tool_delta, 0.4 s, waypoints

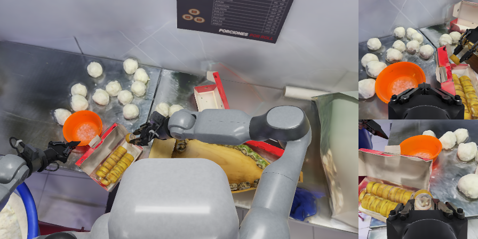R -202 1174 474, -69 72 11, 26 10 96, 36. L -391 1107 431, 46 64 61, 80 0 -60, 0. Camera 1253, -1 90 43, 100 1 0

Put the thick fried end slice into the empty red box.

R498497487500500500498 L500500500
